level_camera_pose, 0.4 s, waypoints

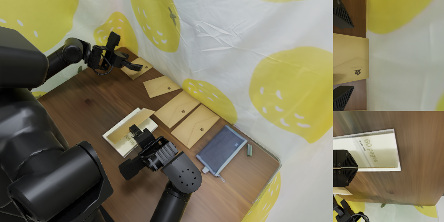R -135 762 412, -44 60 66, -43 -79 43, 2. L -159 810 834, 57 66 49, 69 -5 -72, 107. Camera 838, -1 84 55, 100 1 0
R466691353456560566457421543002 L460703459557566549569495428107

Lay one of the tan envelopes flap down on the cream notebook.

R466692352455561565456421543000 L460703459557566549569495428108
